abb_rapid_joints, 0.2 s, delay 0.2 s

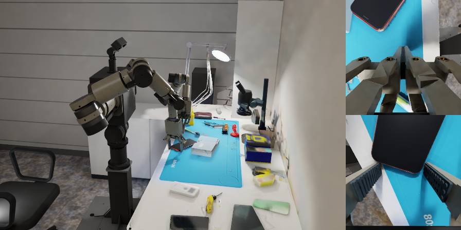R joints 26 98 110 75 -14 37 -40, 365 -156 7, 6 12 -99, 92 -39 1, 65. L joints -143 -107 148 -84 -50 97 17, 391 36 35, -3 -39 -92, -99 10 -1, 0. Camera 518 -1775 800, -10 93 -34, 99 10 0
T_ROB_R: MoveAbsJ [25.8,98.4,110.0,75.2,-14.4,36.9,-40.3], vmax, fine, tool0;
T_ROB_R: g_MoveTo 64.9;
T_ROB_L: MoveAbsJ [-142.8,-106.6,148.5,-83.6,-50.0,97.5,17.5], vmax, fine, tool0;
T_ROB_L: g_MoveTo 0.0;

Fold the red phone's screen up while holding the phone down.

T_ROB_R: MoveAbsJ [23.6,97.7,111.5,71.8,-15.8,39.1,-45.2], vmax, fine, tool0;
T_ROB_R: g_MoveTo 63.4;
